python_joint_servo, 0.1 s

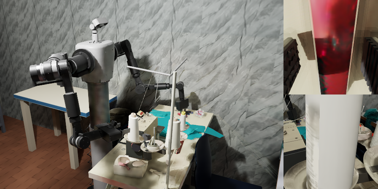R joints 6 31 92 79 -122 -85 16, 430 -489 339, 48 87 -11, 88 -48 0, 79. L joints -113 -96 80 -75 4 88 -147, 581 495 19, 16 -7 -98, 42 91 0, 42. Camera 953 -1610 984, -33 88 -34, 94 35 0
right.servo_j([0.100, 0.549, 1.607, 1.373, -2.129, -1.486, 0.279])
right.gripper.move(0.079)
left.servo_j([-1.965, -1.669, 1.396, -1.316, 0.065, 1.538, -2.559])
left.gripper.move(0.042)

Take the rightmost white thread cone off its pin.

right.servo_j([0.080, 0.598, 1.640, 1.406, -2.080, -1.442, 0.255])
right.gripper.move(0.080)
left.servo_j([-1.965, -1.669, 1.398, -1.324, 0.066, 1.549, -2.556])
